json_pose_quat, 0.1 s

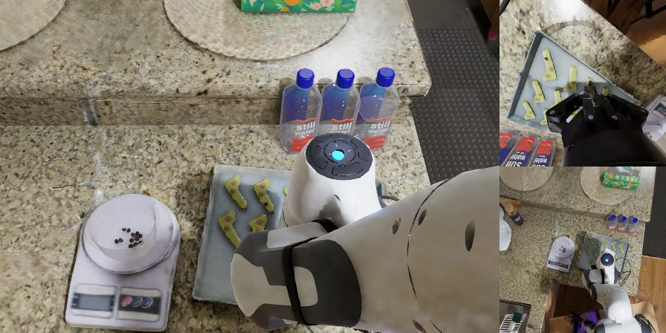R 402 -41 28, 8 -1 -100, -8 100 -1, 12. Camera 90 180 812, 55 -24 -80, -37 -93 2
{"arm": {"position": [0.402, -0.041, 0.028], "rotation": [0.039, -0.038, 0.999, -0.004], "gripper": 0.012}}

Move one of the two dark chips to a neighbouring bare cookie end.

{"arm": {"position": [0.399, -0.040, 0.026], "rotation": [0.058, -0.027, 0.998, 0.002], "gripper": 0.013}}
